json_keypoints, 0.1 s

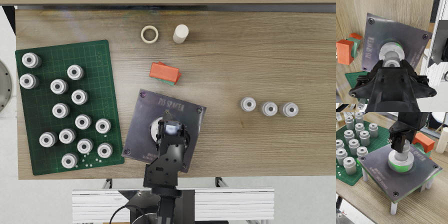R 234 -26 152, -1 0 -100, -100 2 1, 30. Camera 311 2 866, -5 -5 -100, -1 -100 5
{"arm": {"points": [234.6, -26.9, 271.8, 258.3, -26.8, 151.6, 208.7, -25.8, 152.1]}}

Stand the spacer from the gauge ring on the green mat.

{"arm": {"points": [237.1, -15.9, 296.0, 249.4, -16.0, 176.2, 229.4, -15.7, 175.8]}}
